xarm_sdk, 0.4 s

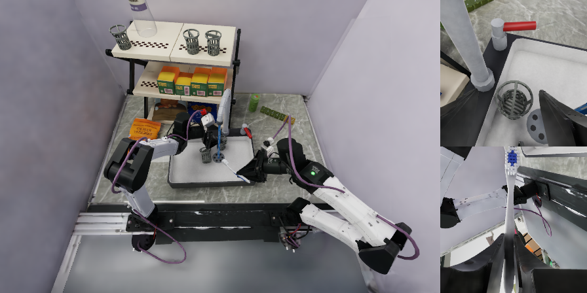R 126 -63 237, 26 85 -47, -29 -39 -87, 13. L 364 11 138, 27 -95 -19, -96 -27 2, 76. Camera -131 33 864, 51 -3 -86, -3 -100 2
right.set_servo_cartesian([126.0, -63.3, 237.4, -118.1, 8.2, -21.5])
right.set_gripper_position(125)
left.set_servo_cartesian([364.0, 10.5, 138.3, 173.7, -79.1, -68.0])
left.set_gripper_position(750)

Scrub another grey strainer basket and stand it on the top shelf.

right.set_servo_cartesian([125.9, -63.3, 237.2, -118.2, 8.3, -21.6])
right.set_gripper_position(0)
left.set_servo_cartesian([353.8, 4.0, 135.0, 174.5, -79.3, -71.8])
left.set_gripper_position(756)
